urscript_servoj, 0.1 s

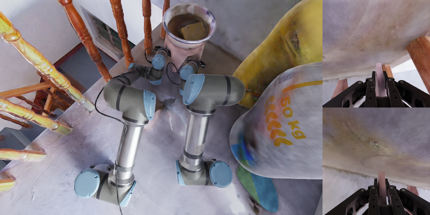R joints 85 -44 104 -203 -116 -175, 748 -350 63, 66 -48 -57, 47 87 -18, 20. L joints -108 -151 -69 7 93 -170, 861 -107 66, 80 -19 -57, 35 92 17, 21. Camera 71 5 992, 33 -6 -94, -6 -100 5
servoj([1.4876, -0.7678, 1.8229, -3.5379, -2.0213, -3.0465]) # right
rq_move(197) # right
servoj([-1.8936, -2.6389, -1.2092, 0.1164, 1.6202, -2.9758]) # left
rq_move(194) # left

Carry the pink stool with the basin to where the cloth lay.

servoj([1.4876, -0.7861, 1.8219, -3.5304, -2.0212, -3.0467]) # right
rq_move(254) # right
servoj([-1.8928, -2.6216, -1.2127, 0.1123, 1.6209, -2.9759]) # left
rq_move(255) # left
